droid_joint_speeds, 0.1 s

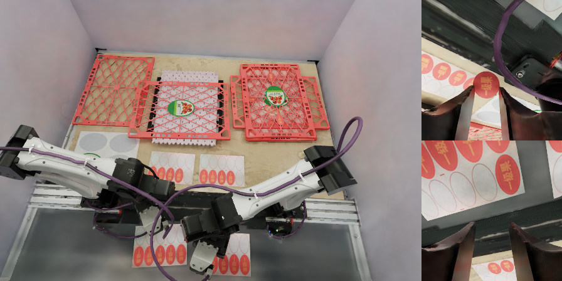R joints 111 83 53 -50 -11 -51, -97 -74 73, -24 8 -97, 29 96 1, 43. L joints -96 66 44 -67 2 51, 6 155 89, -4 -2 -100, -55 84 0, 32. Camera -180 -47 867, 46 0 -89, 5 -100 2

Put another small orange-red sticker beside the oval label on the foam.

[0.47, 0.42, 0.35, -0.27, 0.22, -0.17, 0.51, 1.81, 0.43, 0.34, 0.08, -0.06, 0.90, 0.77]
